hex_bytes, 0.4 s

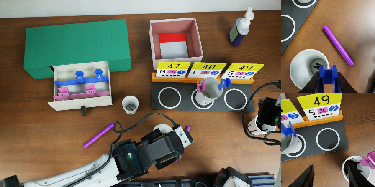R 386 658 217, 12 78 61, 98 1 -20, 37. L 99 739 116, 48 81 35, 51 7 -85, 17. Camera 897, 1 93 36, 100 -1 0

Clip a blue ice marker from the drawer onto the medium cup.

8008008008008008009CD8087F0819800800800E42
